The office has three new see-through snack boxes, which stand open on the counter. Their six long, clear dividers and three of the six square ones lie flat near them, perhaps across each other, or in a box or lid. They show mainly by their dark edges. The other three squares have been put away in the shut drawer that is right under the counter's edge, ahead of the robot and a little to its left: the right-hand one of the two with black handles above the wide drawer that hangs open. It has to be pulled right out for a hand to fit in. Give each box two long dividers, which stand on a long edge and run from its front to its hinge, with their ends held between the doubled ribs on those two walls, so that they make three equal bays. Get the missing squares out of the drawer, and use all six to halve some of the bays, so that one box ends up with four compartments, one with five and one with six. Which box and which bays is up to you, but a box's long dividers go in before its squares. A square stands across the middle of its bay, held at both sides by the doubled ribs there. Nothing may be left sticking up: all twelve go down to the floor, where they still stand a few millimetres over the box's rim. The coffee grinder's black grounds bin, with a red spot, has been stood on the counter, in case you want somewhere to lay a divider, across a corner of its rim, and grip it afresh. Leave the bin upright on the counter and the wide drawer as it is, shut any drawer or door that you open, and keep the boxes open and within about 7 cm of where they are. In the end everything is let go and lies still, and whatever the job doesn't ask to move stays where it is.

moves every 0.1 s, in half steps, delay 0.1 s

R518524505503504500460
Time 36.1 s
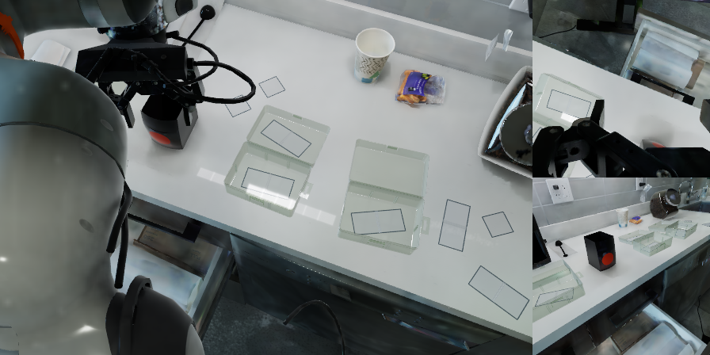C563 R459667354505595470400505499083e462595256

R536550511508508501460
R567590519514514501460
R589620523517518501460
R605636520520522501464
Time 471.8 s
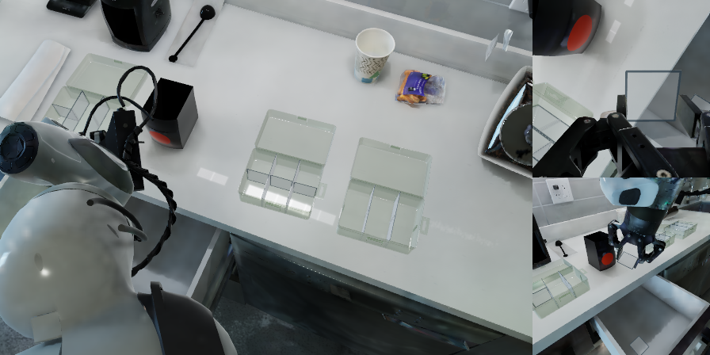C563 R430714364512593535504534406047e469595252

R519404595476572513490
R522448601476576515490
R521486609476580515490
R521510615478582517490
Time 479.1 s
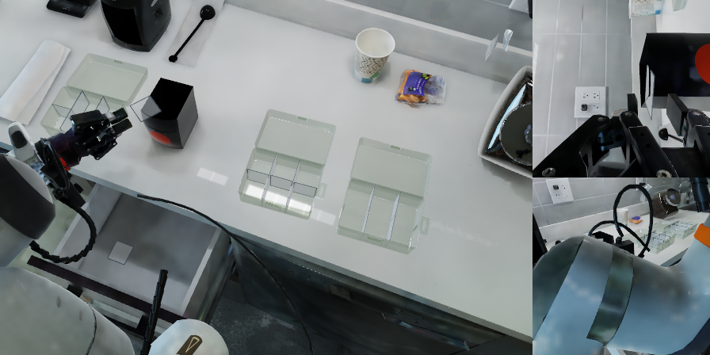C563 R431710391583499556500600501030e420618289

R500504503
hold
hold
R511500506
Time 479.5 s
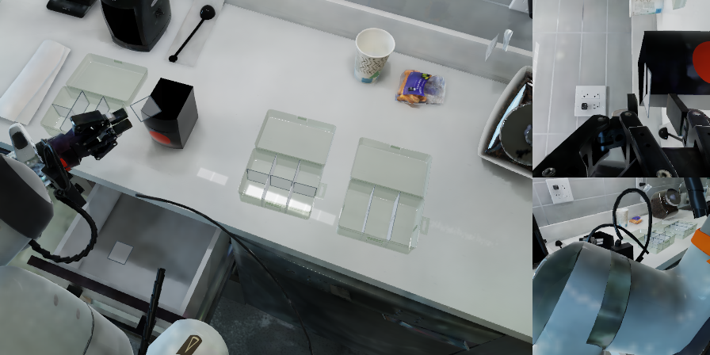C563 R431711391583499556501600502030e419619290

R521500511
R529502517
R533506519
R529508517
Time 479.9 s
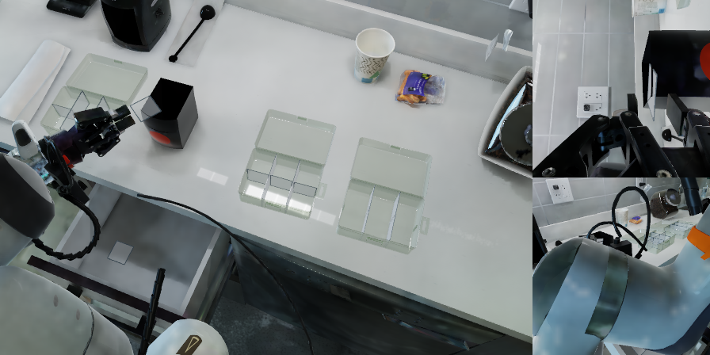C563 R433710393583497556501600503030e420619290

R525510513
R517510507
R511510501
R507510499
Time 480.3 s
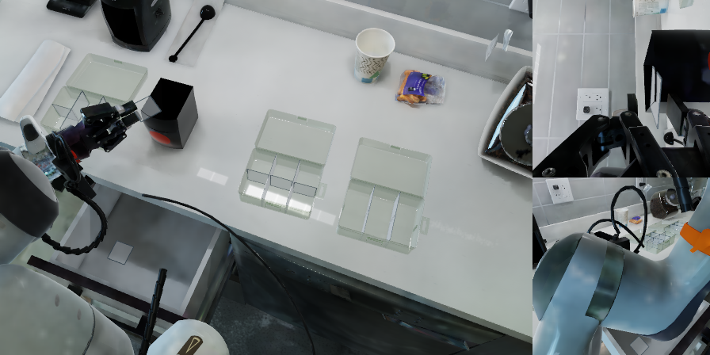C563 R435710395583497555501600503030e420619291

R507510499
R507510499497498503470
R507510499497498503470
R509508498497498503473
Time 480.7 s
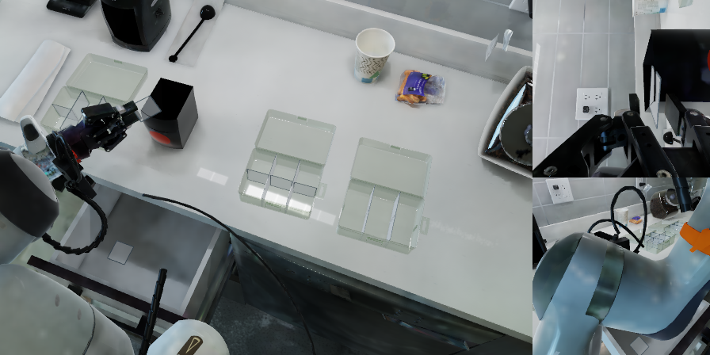C563 R435710395583498556501600502018e420619291

R506506498497498503483
R505502496498500501492
R500498494
R499498496
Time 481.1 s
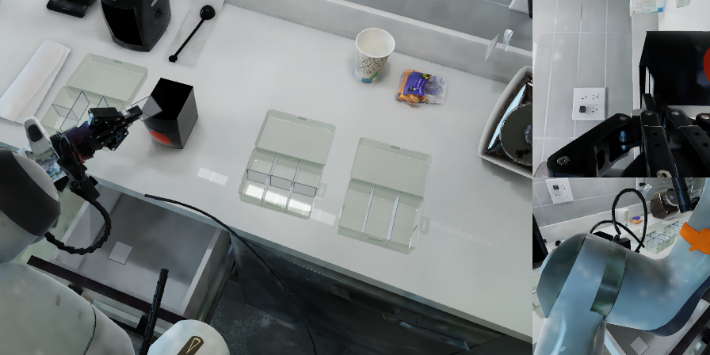C563 R436711396583498556501600501001e421619291

R499498496
R499496496
R499496496
R500496497
R503496497
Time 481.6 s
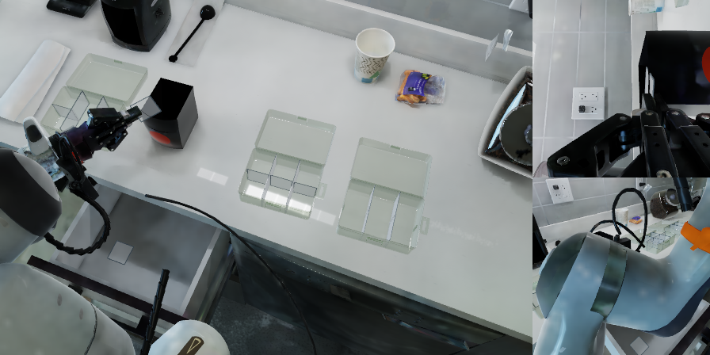C563 R436711395583499556500600501001e421619291

R503498497
hold
hold
hold
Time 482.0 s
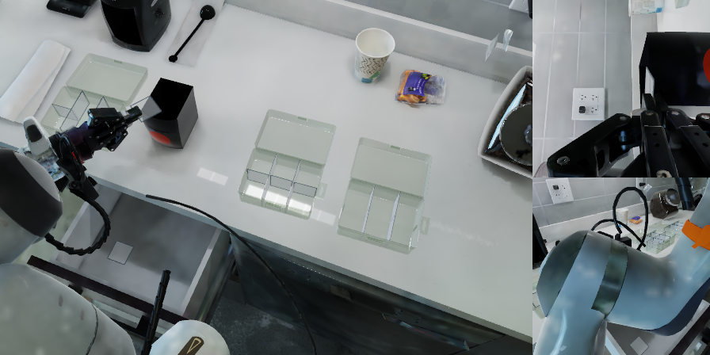C563 R436711395583499556500600501001e422617290

hold
R488482492498500501499
R478466484
R476444481484500522499
R479430479470502539499
R484422482458500555499
R494420487453498565499
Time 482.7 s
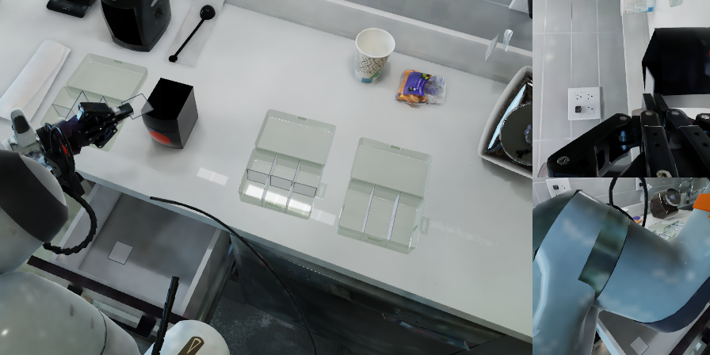C563 R432704394582516555486599493001e430611285

R502434487458498558499
R504452486466496546499
R501482486477496528499
R495506488485496513499
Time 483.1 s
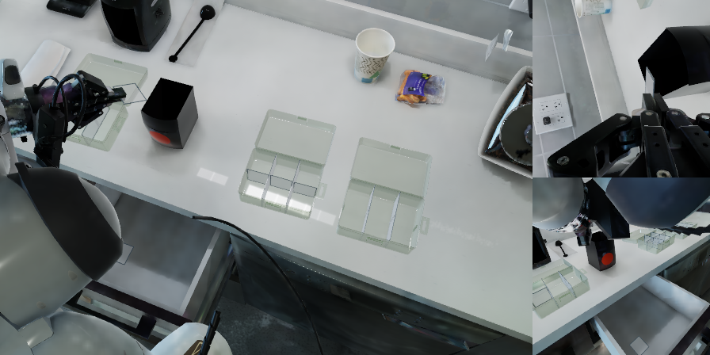C563 R432693393574546550460589477001e444601277

R493520492490496504499
R493524495493498501499
R494520500493498501499
R494516502
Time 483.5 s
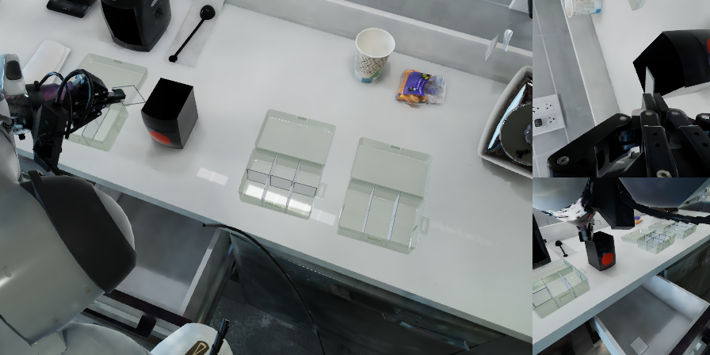C563 R432694391572548550459587475001e447600274

R495512504
R497508505
R500506506
R500504506
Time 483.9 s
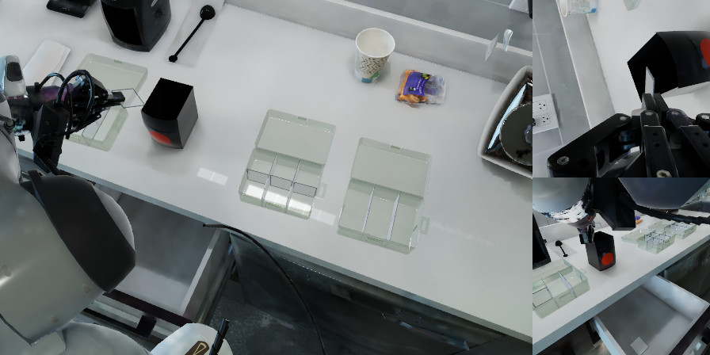C563 R432695391572550549458587473001e447600275

R498500507
R498498507
R498496507
R500498506
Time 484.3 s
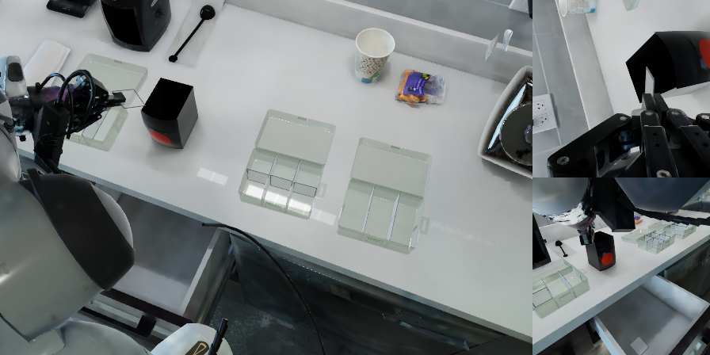C563 R431696391572550549458587472001e446600275

hold
hold
hold
hold
